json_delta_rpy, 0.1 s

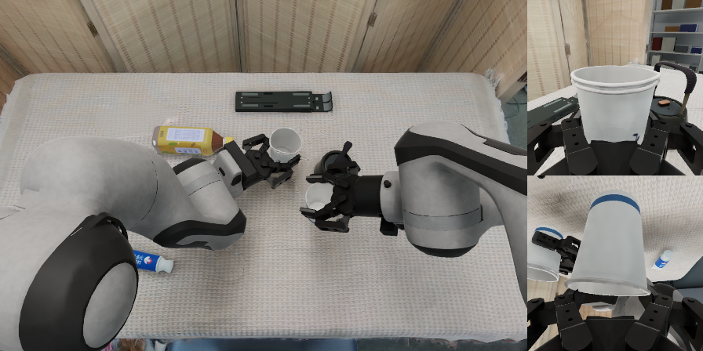R 432 -138 189, 27 78 -56, -94 33 1, 62. L 588 -115 91, 49 -86 -16, -87 -50 0, 58. Camera 197 -29 856, 39 -3 -92, -7 -100 0

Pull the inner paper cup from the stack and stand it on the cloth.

{"right": {"position": {"x": 0.0, "y": 0.2, "z": -13.1}}, "left": {"grip": 0.67}}
